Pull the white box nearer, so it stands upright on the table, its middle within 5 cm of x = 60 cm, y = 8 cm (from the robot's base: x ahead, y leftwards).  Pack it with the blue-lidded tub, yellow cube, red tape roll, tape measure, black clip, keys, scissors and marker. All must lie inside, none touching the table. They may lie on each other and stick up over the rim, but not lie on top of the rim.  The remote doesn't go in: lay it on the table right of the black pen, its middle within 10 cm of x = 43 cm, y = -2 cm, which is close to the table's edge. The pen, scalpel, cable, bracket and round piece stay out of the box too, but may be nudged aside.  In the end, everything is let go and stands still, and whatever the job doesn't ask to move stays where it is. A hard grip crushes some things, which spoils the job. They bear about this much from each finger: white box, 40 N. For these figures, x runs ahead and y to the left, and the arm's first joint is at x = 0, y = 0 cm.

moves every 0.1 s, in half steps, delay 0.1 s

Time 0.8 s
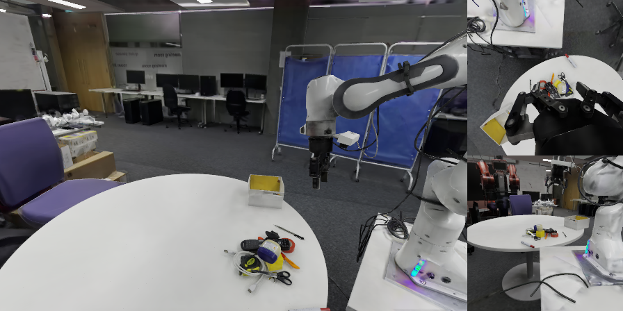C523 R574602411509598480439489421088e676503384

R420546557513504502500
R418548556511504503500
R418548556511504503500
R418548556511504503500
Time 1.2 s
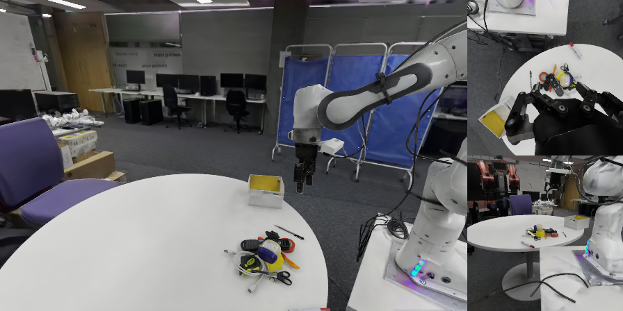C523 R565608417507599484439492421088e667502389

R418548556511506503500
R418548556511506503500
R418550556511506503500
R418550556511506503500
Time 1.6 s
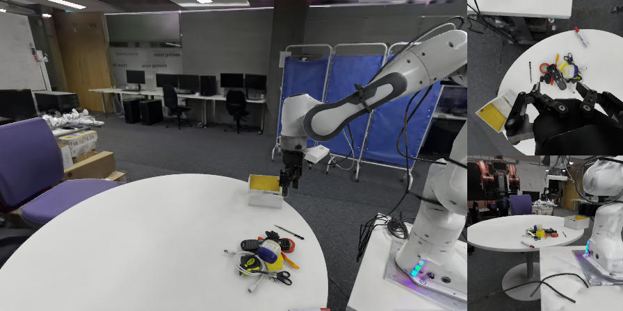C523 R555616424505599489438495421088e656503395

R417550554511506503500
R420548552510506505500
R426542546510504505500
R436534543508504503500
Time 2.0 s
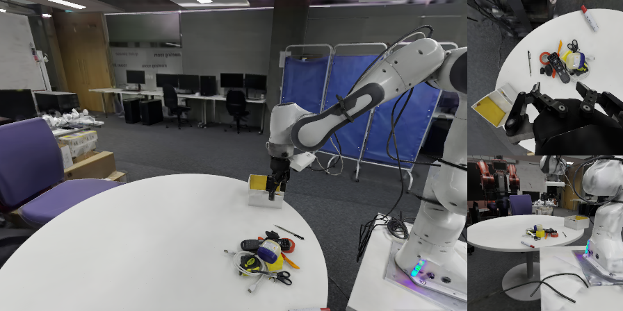C523 R545625432503600495437498422088e645506402

R453520532506504503500
R458514528506504503500
R465510527506504503500
R466508525506504503500
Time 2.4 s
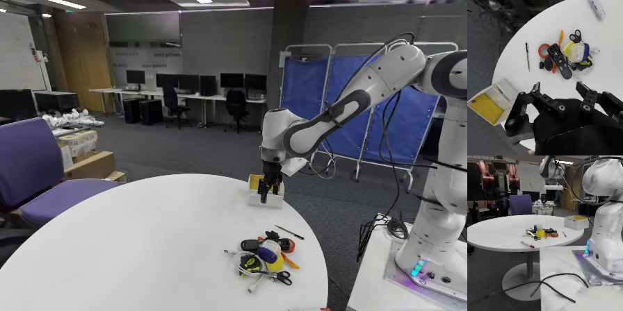C523 R540629435502600497437499422088e640508406

R469508526506504503500
R471508524506504503500
R472508523506504503500
R473508524504504502500
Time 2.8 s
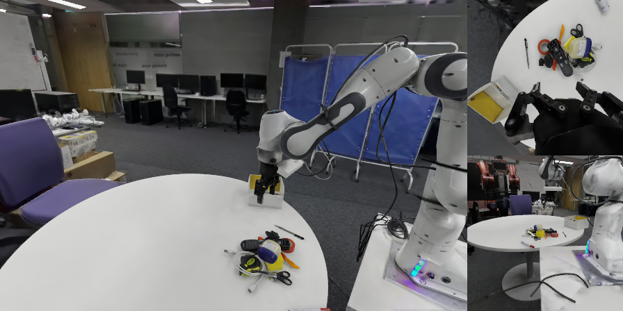C523 R537631436501600498437499422088e637509407

R475508523504504502500
R478504520
R481502518
R485498516
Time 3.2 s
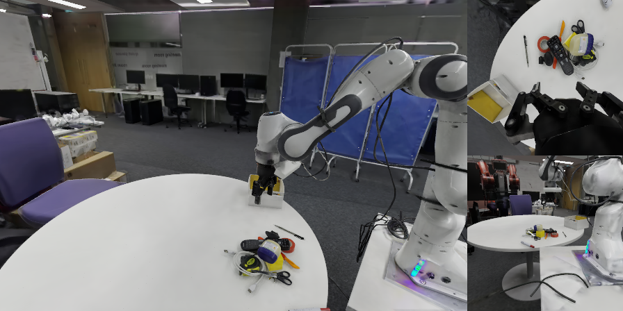C523 R535632437501600499437500423088e636510408

R487496515
R488496514
R488496514
R491498511
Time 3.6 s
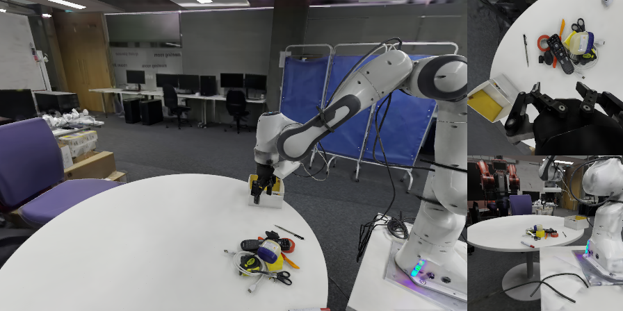C523 R534632438501600499436500423088e635511409

R494500508
R497500503
R499500501
hold
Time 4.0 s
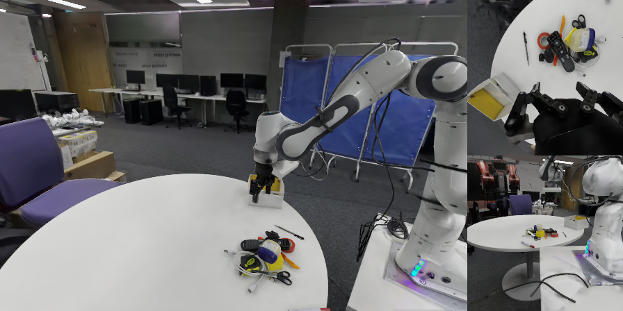C523 R534632439500600500435500424088e635511409

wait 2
R517508504500516500500
R534518507500530500500
R538524509500544500460
R539526505500550500460
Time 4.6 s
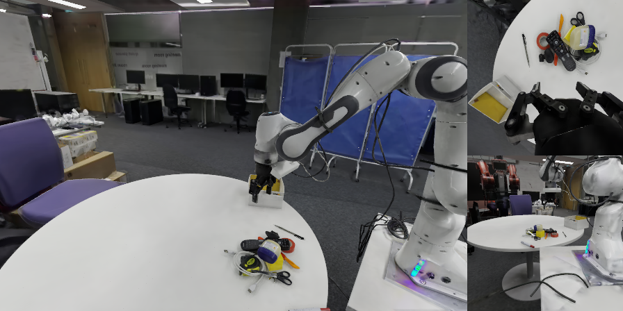C523 R535633441501600500427500432085e635511409

R535526500500554500463
R534526496501554501473
R533528494500554503483
R534532496500554500493
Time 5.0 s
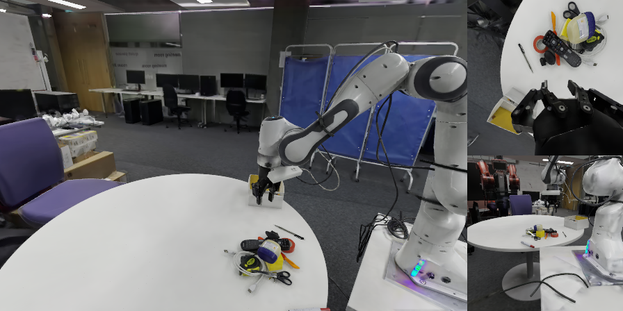C523 R539638442500600500411500455047e635511410

R537534496500556500500
R536536497500556500500
R534538496499556501500
R536540497499556501500
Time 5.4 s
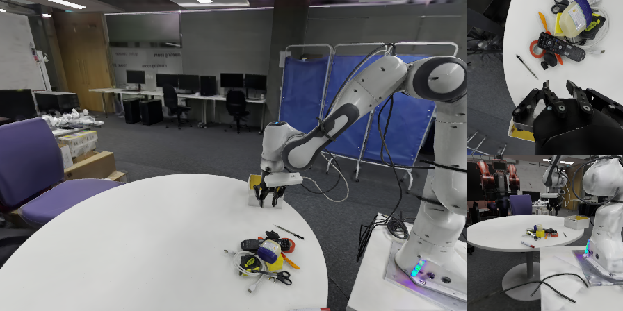C523 R542642443500600501402501479047e634511410

R536540497499556501500
R534540496499556501500
R534540496499556501500
R533540494499556501500
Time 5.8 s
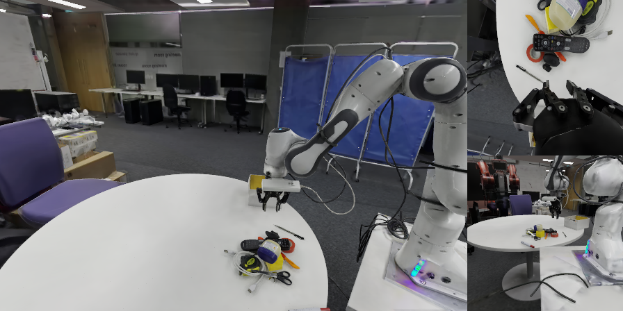C523 R546649444500600501401500511047e633512410

R533540494497556500500
R533540494497556500500
R531538496497554500500
R527534494499548501500
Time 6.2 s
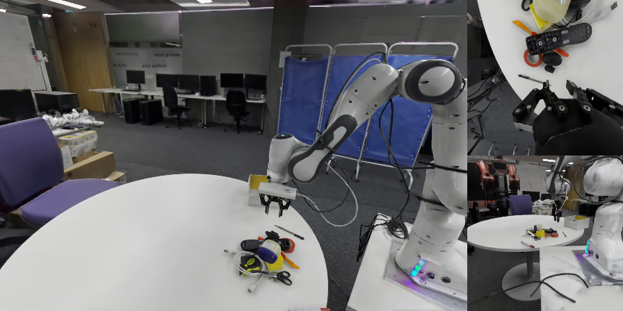C523 R550655445501600501407500538047e631513411

R526528493499542501500
R520518490499528501500
R517514489496524501500
R517512489496524501500
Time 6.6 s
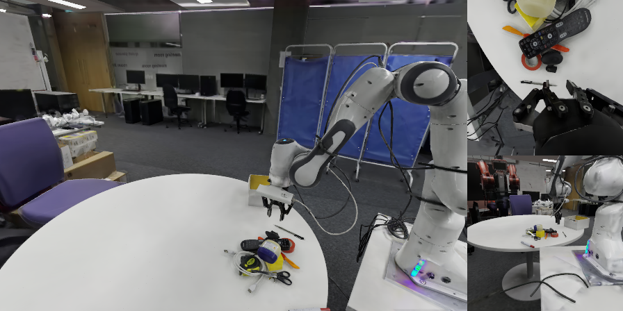C523 R552658446501600501415500553047e630514411

R519514491497526503500
R520516492499526501500
R519516491499524501500
R516512491497516500500
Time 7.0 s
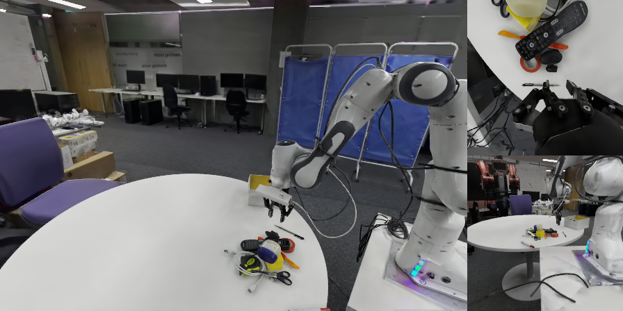C523 R553660446501600501422500562047e629514412

R512506489497510500500
R512504489496506501500
R509502489497506503500
R509500489
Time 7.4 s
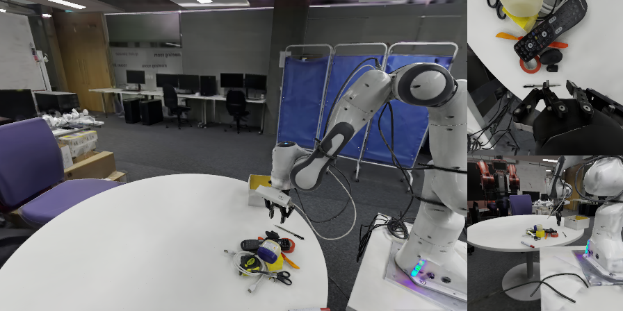C523 R553661446501600501424500565047e629515412

R510500491
R507498493
R507496496
R504494499
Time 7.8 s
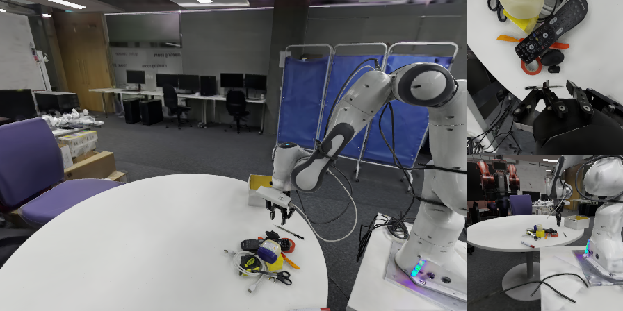C523 R554662445500600500425500566047e628515411

R503492500
R503492500
R501494499
R501496499
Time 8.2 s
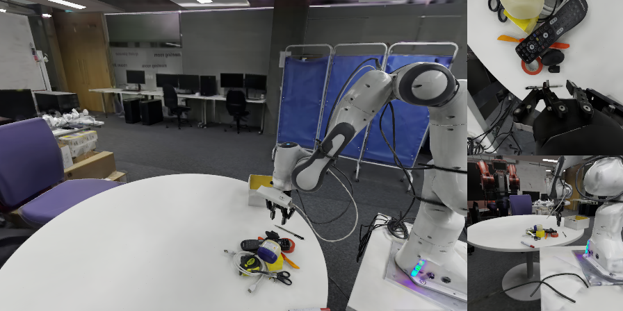C523 R554661445500600500425500567047e629514411

hold
hold
hold
hold
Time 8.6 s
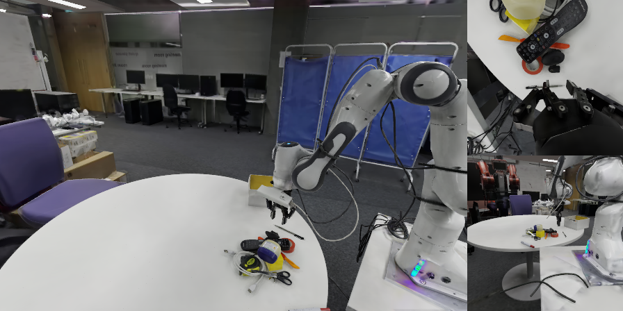C523 R555661445500600500425500566047e629514411

hold
R500524500
R499544499499504499500
R497560497
R492570497
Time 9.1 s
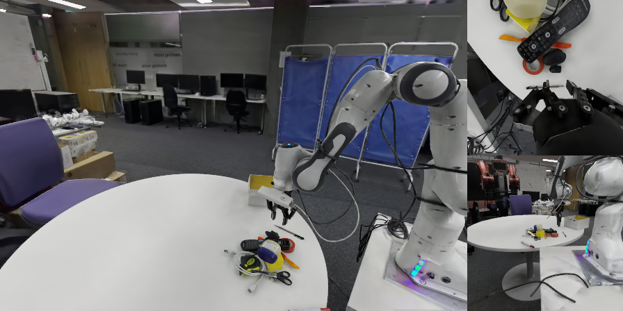C523 R556663444500600500425500566047e628515411

R487572498
R483570496
R478560496
R471552494
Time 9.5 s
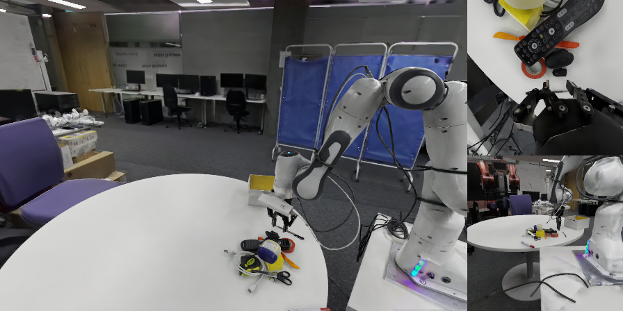C523 R556671443501600499425501566047e623518413

R466540493
R466532493
R469526496
R473526495
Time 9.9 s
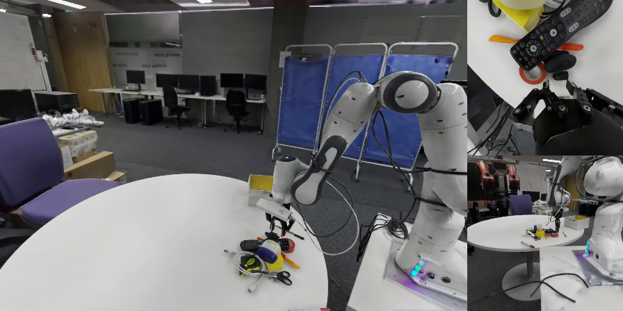C523 R554674441500600499424501565047e621521413

R477524499
R480522502
R481518503
R481518503
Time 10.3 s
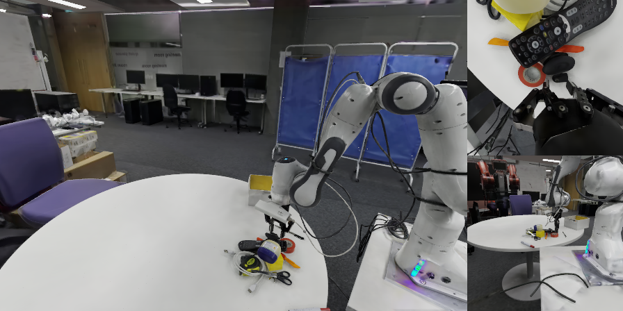C523 R554675441500600499424501565047e619522413

R481516503503506500460
R484516504503504500460
R489512502501502499460
R494510503500500500464
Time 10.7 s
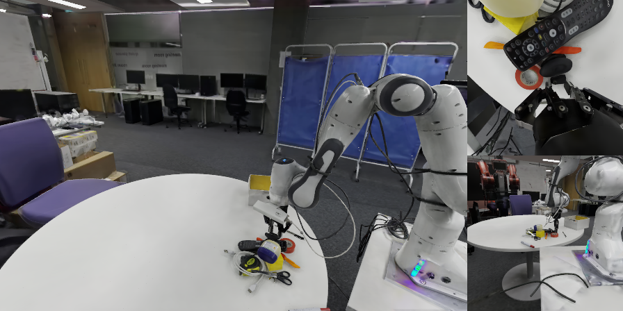C523 R552676441500600500426500567036e618522413

R500510503500500500464
R503510500501500499464
R506510500
R506510500
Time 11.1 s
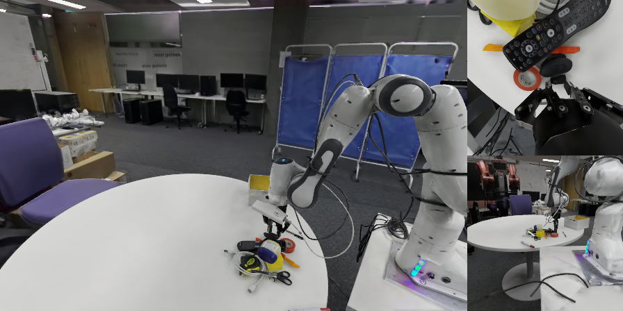C523 R551676441500600500426500568036e618523413

R506510500
R506510500
R508488512
R512466522
R515418525
R516370523
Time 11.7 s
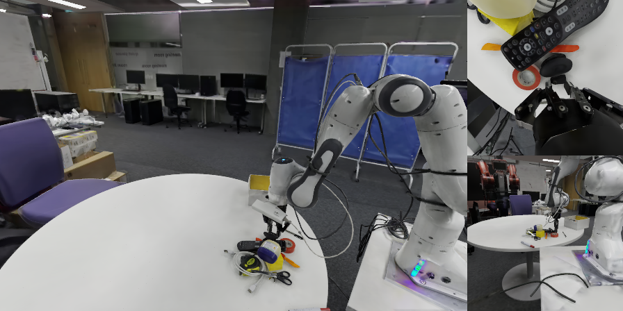C523 R551675443499600501427499568036e619521413

R518376514
R520398504497494497490
R527436497497494497490
R531466493496494496490
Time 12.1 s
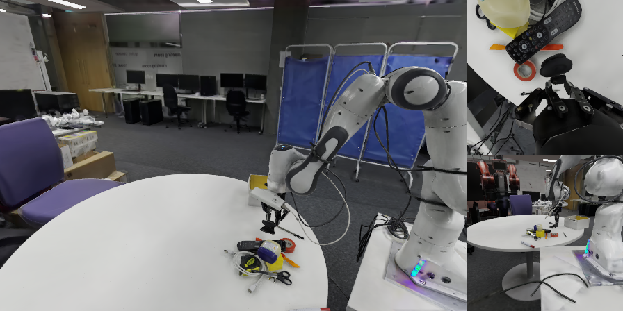C523 R549662446498600501428498569036e625517411

R534480493496494496490
R533480494496494496490
R526478495497494497490
R514476495
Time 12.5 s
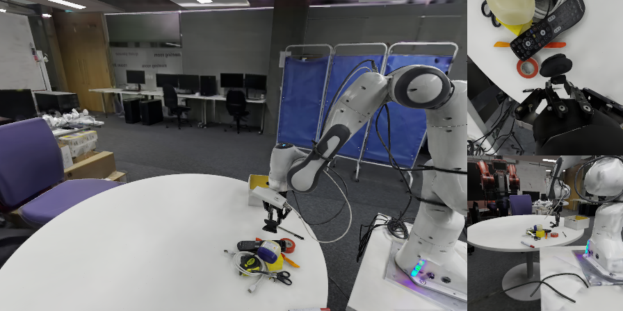C523 R552662446501600500427500568036e627516411

R507482493
R502490493
hold
R497506500
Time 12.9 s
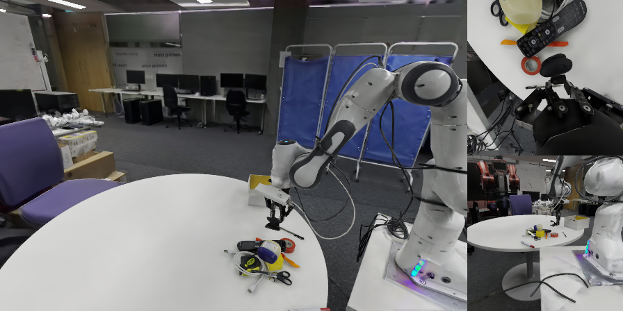C523 R553659445501600500426500567036e629514410

R497508503
R496506504
R496506504
R494506503
R494506503
R494506503
R494506503
R494504503
R491502502
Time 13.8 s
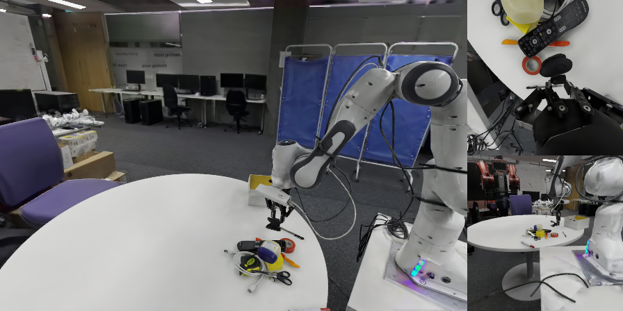C523 R554660444501600500426501567036e629514410

R491502502
R494500503
hold
hold
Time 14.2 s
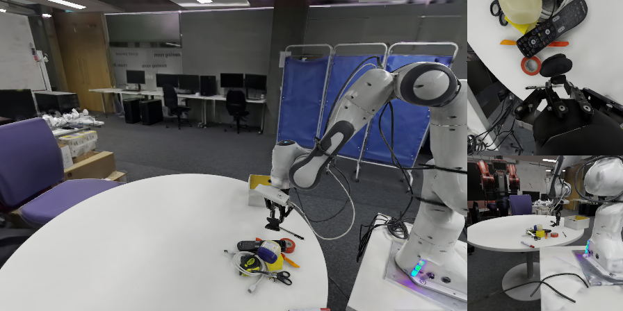C523 R553660445501600500426501567036e629514410

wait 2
R503474538499490499490
R508448577496482493490
R511432601496478490490
R515426608495476488490
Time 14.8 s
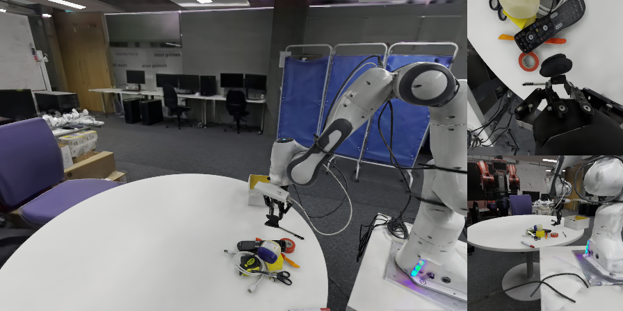C523 R553656453502600499422502562036e630514412

R517434598495476488490
R517444587493476487490
R516460583495476486490
R513474586495476486490
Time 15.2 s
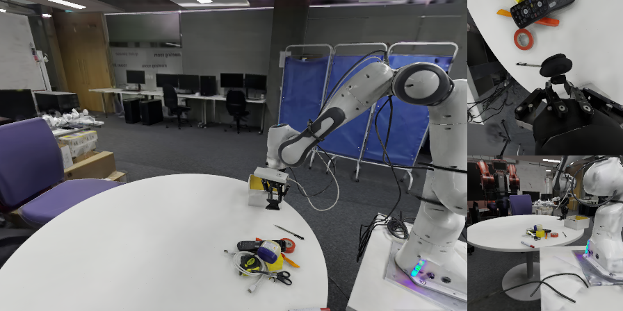C523 R554647468507600497415507553036e631515416

R513490591495476486490
R511502595495474486490
R511506598495474486490
R510506600496474484490
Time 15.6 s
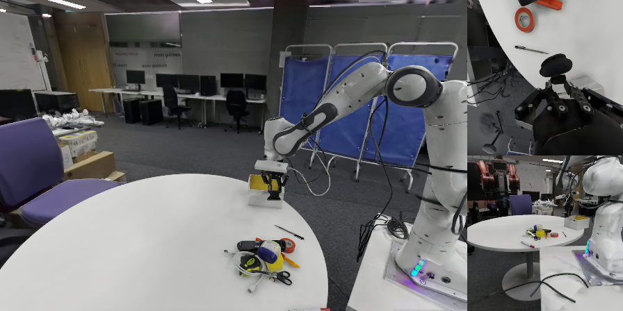C523 R556645481512599496410512542036e629518421

R510504600496476484490
R509502598495476483490
R507500599494476484490
R506500601495474486490
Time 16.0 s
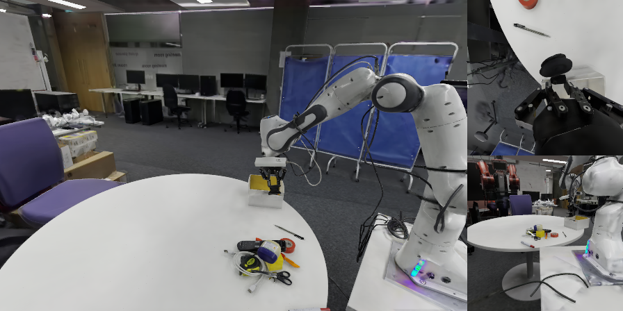C523 R557646495518598496407518531036e625524428

R507508602495474486490
R508514601495472483490
R509536587496476484490
R507556572496482487490
